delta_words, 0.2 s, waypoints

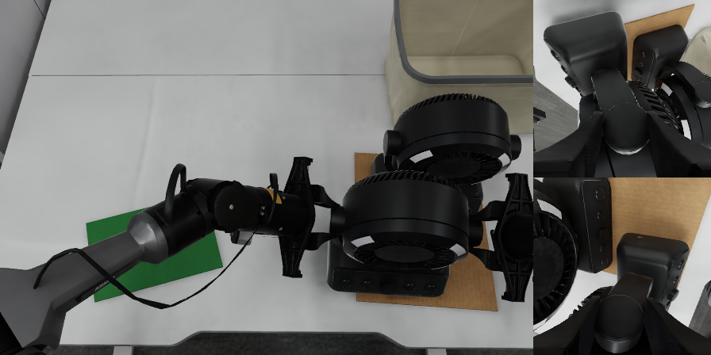R 298 645 234, -26 89 38, -9 37 -93, 40. L 82 650 259, 69 70 19, 11 -35 93, 38. Camera 854, -1 89 45, 100 2 0

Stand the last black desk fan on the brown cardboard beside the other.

R right 52 down 5 away 3 tipnear 1 tipleft 1 close 20 L right 54 down 2 away 6 tipaway 1 ccw 2 close 18
